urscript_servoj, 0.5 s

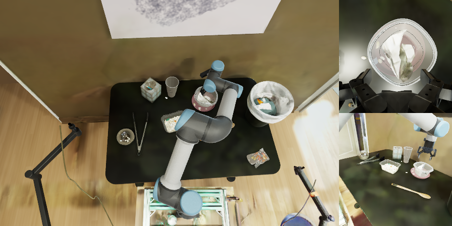R joints -203 -46 68 -110 -89 -56, 747 -164 173, -2 3 -100, 54 -84 -4, 85. Camera -86 140 1496, 45 -2 -89, 0 -100 2
servoj([-3.5395, -0.8061, 1.1788, -1.9155, -1.5512, -0.9708])
rq_move(0)

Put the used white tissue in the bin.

servoj([-3.5390, -0.7361, 1.2378, -2.0440, -1.5515, -0.9907])
rq_move(75)
